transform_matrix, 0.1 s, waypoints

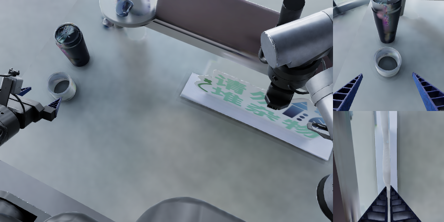R 513 -102 192, 10 -24 -97, -99 2 -11, 6. L 287 512 98, 81 8 -58, 10 -99 1, 102. Camera 132 33 875, 32 15 -94, 43 -90 0
right matrix: -0.042 -0.994 0.100 0.513 -0.971 0.017 -0.237 -0.102 0.234 -0.107 -0.966 0.192; gripper: 0.006
left matrix: 0.578 0.104 0.809 0.287 0.066 -0.995 0.081 0.512 0.813 0.007 -0.582 0.098; gripper: 0.102

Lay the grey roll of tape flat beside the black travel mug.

right matrix: -0.048 -0.993 0.105 0.518 -0.969 0.020 -0.247 -0.107 0.243 -0.114 -0.963 0.189; gripper: 0.000
left matrix: 0.580 0.101 0.808 0.287 0.060 -0.995 0.081 0.512 0.812 0.002 -0.583 0.098; gripper: 0.103
